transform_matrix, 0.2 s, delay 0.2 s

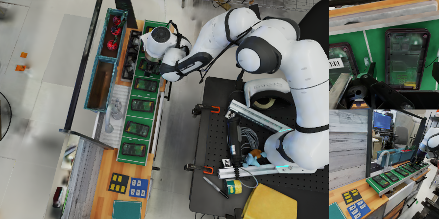R 628 -306 79, 17 -2 -98, 11 99 0, 84. Camera 455 201 1291, 5 -24 -97, -98 -19 0
matrix: -0.979 0.109 0.174 0.628 0.107 0.994 -0.023 -0.306 -0.175 -0.004 -0.984 0.079; gripper: 0.084

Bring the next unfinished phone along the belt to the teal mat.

matrix: -0.979 0.107 0.175 0.626 0.105 0.994 -0.022 -0.306 -0.176 -0.003 -0.984 0.074
